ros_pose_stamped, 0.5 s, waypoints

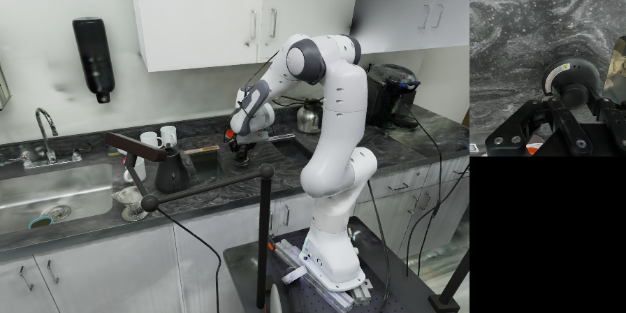R 535 107 59, 21 -1 -98, 2 100 0, 38. Camera -610 534 763, 82 -28 -50, -33 -95 0
pose: {position: {x: 0.5354, y: 0.1067, z: 0.0586}, orientation: {x: 0.012, y: 0.994, z: -0.001, w: 0.105}}
gripper: {position: 0.0381}

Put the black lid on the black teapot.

pose: {position: {x: 0.5334, y: 0.2629, z: 0.1586}, orientation: {x: -0.031, y: 0.995, z: 0.004, w: 0.099}}
gripper: {position: 0.0004}
